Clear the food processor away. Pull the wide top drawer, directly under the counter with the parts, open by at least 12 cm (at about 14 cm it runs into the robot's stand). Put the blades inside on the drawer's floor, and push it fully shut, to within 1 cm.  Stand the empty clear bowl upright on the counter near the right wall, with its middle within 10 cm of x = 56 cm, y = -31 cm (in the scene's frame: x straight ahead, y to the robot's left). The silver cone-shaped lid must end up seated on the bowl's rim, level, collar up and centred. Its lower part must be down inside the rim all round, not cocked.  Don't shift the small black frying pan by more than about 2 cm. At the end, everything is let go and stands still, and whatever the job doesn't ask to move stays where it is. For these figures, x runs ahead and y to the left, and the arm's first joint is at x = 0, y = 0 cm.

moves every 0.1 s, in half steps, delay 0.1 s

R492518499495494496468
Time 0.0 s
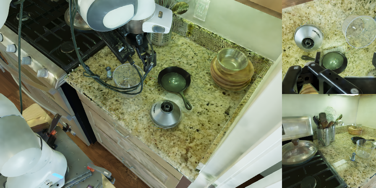C556 R494634374500599512443490581087e396549298

R483536500489486494468
R466572499477472488471
R454600499469460481481
R441628499460446475491
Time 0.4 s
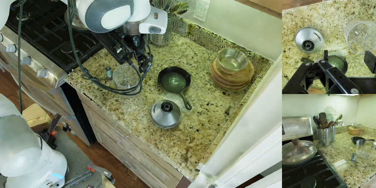C556 R491640374502600506437497577060e396549299

R431644497457438472500
R428652494453434471500
R428654494451432470500
R428654494451434470500
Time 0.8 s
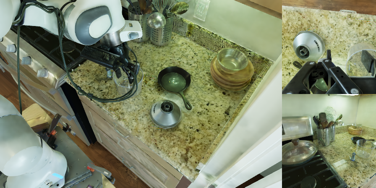C556 R481661374517597484418522552055e397548303

R429652496453434471500
R430650495454434473500
R431650491455434476500
R434644477458432481500
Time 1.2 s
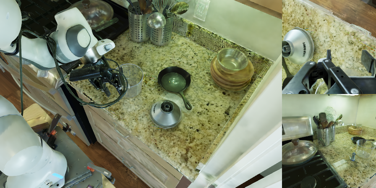C556 R470683372540586469412546512055e402548314

R435640467460432488500
R438632447462430493500
R442624431463430498500
R451610417466432499500
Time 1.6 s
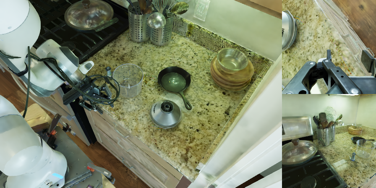C556 R460703366559575470420550468055e413550330

R458598413470434500500
R478588429483444500500
R495584447494454498500
R516582472510468497500
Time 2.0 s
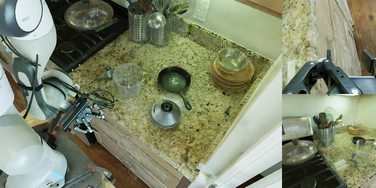C556 R455717354568571481436544437055e425556344

R529584489520478496500
R537586502527486497500
R542588513531490496500
R539580516529494497500
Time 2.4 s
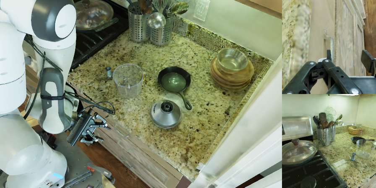C556 R460728351571570497447551433055e438566354

R534572512523496500500
R521550507515500501500
R513528505508500501500e518534521
R507512505506502500500e505514510
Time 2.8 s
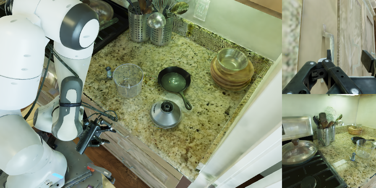C556 R464737353571570506449558437055e447577361

R507502505
R506498506
R506498506
R505498504
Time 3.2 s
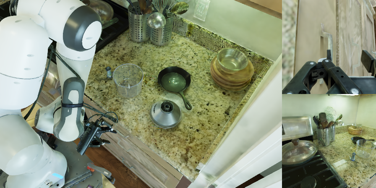C556 R464738353571570507448559438055e447578362

R503498503
hold
hold
hold
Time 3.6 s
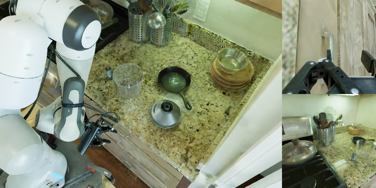C556 R465738353571570508448560439055e447578362

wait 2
R507506505
R515514512503500497500
R520522515
R520530515
R514534513
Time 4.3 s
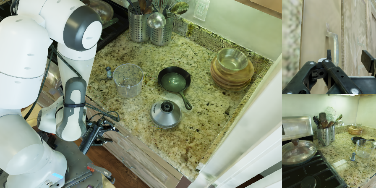C556 R467739355573568509450562440055e448579362

R511536512
R507534509
R506532508
R503524503
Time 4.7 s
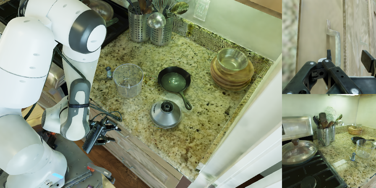C556 R469742357573568509450562440055e450583364

R501518503e501520515
R500512500e498514512
R498510499
R491504495497500501460
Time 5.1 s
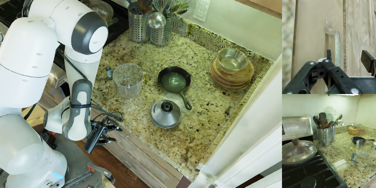C556 R470744358573568509450562440055e450585365

R488498492497500503460
R485494488494500504460
R483488483494502506460
R473492474490502509467
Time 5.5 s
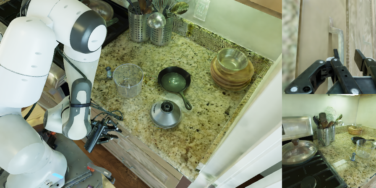C556 R471743359574567511451563440028e449584365

R467494467487504512476
R459500458487504514486
R455498453487504514488
R451498447487506512488
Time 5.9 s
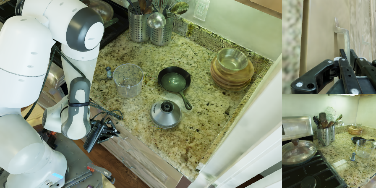C556 R470742358573568510450562440011e448582364

R446498441489508513488
R443498438489508513490
R440498437489510513490e490490499
R441498437491510514490e489490500
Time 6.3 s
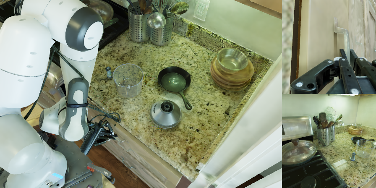C556 R466742354571570508448560439011e448581364

R443498440492510512490
R453498452492508510490
R463498462493506508490
R470498470494506506490
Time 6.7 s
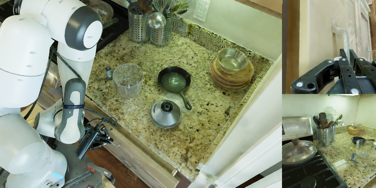C556 R462742349569572506445557440011e447581365

R476498479494504506490
R478498479494504506490
R478498479494504506490
R479498482494504504490
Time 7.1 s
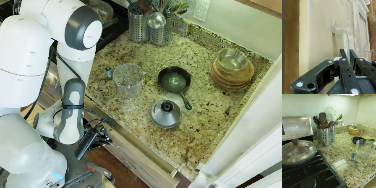C556 R461742348568573505444557440011e447581365

R481498483494504504490
R480498485494504504490
R484498486494502504490
R486498491
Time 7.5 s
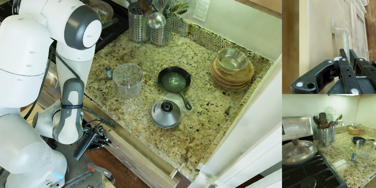C556 R460742347568573503442556440011e447581365

R491498497
R496498501
R497498503
R498498506
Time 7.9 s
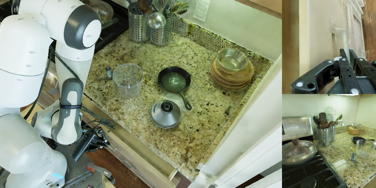C556 R459742345567574502441554440011e446581365

R500498506
R500498506502498501514
R500498506502498501511
R500498506502498501511
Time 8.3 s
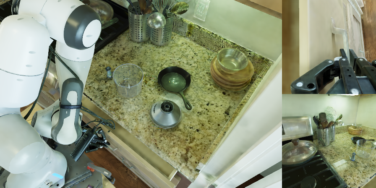C556 R458742345566575501441553439014e446581365

R507496509
R514494509
R512496508
R513496507
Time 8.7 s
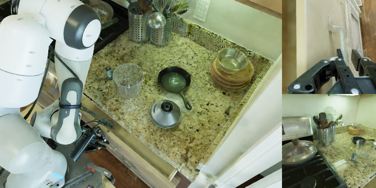C556 R457742345566576501441553439022e446581365

R511496506
R509498503
R508500503
R508500503
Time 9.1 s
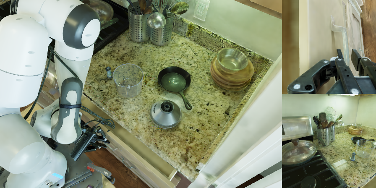C556 R457742346566575502441553439022e446580364

R503486499492496504500
R495474496484492509500
R485456499478490515513
R478440503474490520513
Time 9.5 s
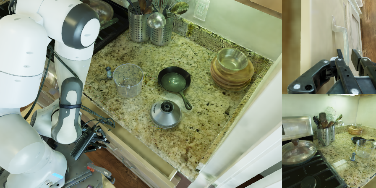C556 R457741345564576501442550435023e446578363

R471422515474494520510
R462406525476498521500
R500500500500500500500
R500500500500500500500
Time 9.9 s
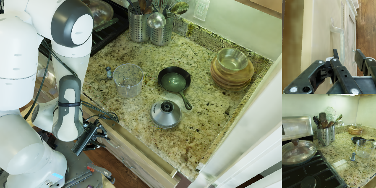C556 R457738346562579498443544431034e444573359

R499508497
R494510492
R492510493
R492512493
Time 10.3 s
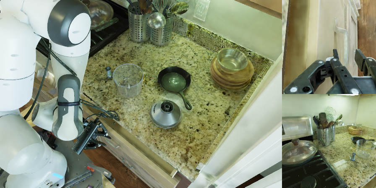C556 R458737347563578500444545430034e443571357

R484494497495504507500
R474476502492506512500
R464450513485506518500
R460426524482504521500
R458410541482502521500
R458402547485500520500
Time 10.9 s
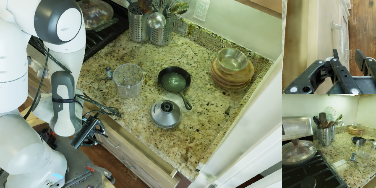C556 R454733348556582492439534428034e438565352

R469422557498498512515
R479444565510496508515
R488478559516496502512
R494504555517496500500
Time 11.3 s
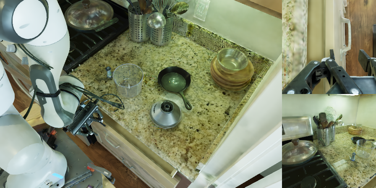C556 R452723356552585491438530428048e428556342

R489526543517496500500
R490542535515498499500
R489554526511500500500
R486562523511500500500
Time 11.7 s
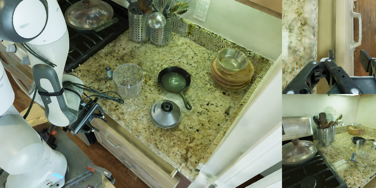C556 R453724360554584498440537429049e428556343

R480556516504500506500
R472548507497502509500
R467532497489502513500
R459520484483502519500
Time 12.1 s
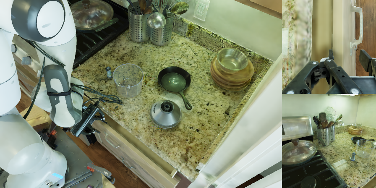C556 R453729361554584500441538429049e433560348

R450514472477502524489
R442512461474504527489
R434512452472504531491
R427514443470504532500
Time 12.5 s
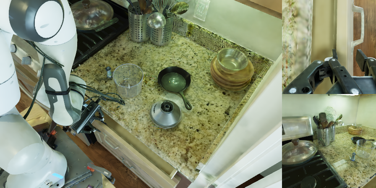C556 R452728360551586494440530426038e433560347

R427512441470504532500e493498502
R427508441470504530500
R431504444474504527500
R436502448476504526500
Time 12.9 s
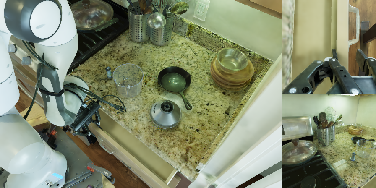C556 R447729354541589482437514424038e432559347

R448502461485502520500
R459502473490502516500
R467502484494502511500
R472500490497504509500
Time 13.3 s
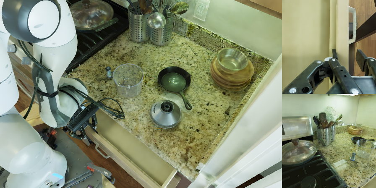C556 R443729350536590476436504423038e432559346

R475500493497504508500
R475500493497504508500
R475500493498502506500
R478500497
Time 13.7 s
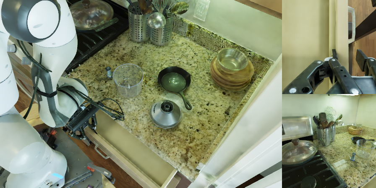C556 R442729349534590474435503424038e432559346

R482500498
R487500502
R490500503
R492500506
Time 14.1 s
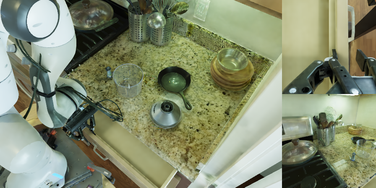C556 R440729348533591473435501424038e431559346

R494500504
R494500504
R497500503
hold
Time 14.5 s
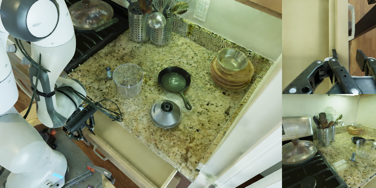C556 R439729348533591473435501424038e431559346

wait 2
R498488506496500505500
R497476508490500509500
R496464511487500514500
R500454511487498514500
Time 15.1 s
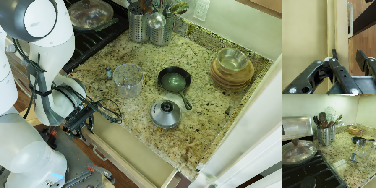C556 R438728349528591470434496425038e430558345

R507448511487496512500
R510446508485496512500
R514442515488496509500
R517438523489496507500
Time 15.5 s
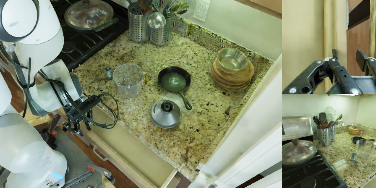C556 R435723353519592465435485426038e423554339

R518428553501498498500
R515420577509500493500
R517410608515502488500
R516400629520504486500
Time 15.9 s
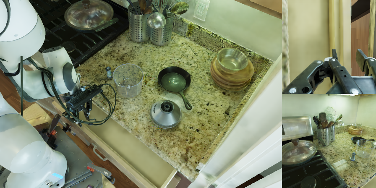C556 R434714362516593467434485426038e414550330

R528402643520506490517
R537406649521508495517
R554420648520510503514
R567434648519512511505
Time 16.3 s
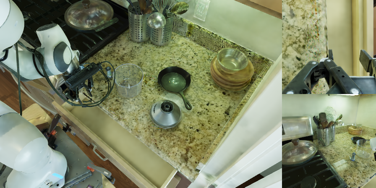C556 R437700384519596482431500427053e406548322

R583450645517512519500
R593462645515512524500
R592478636512512527500
R589488627510512527500
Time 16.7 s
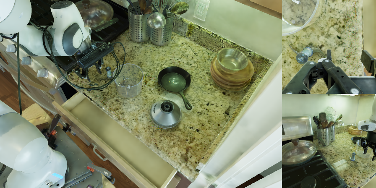C556 R445690404513599495428505431055e408548323

R571500599503508522500
R555508574500506517500
R534514543495502513500
R520516522492502510500
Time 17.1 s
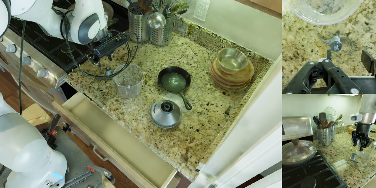C556 R456686421503600504424504436055e416550332

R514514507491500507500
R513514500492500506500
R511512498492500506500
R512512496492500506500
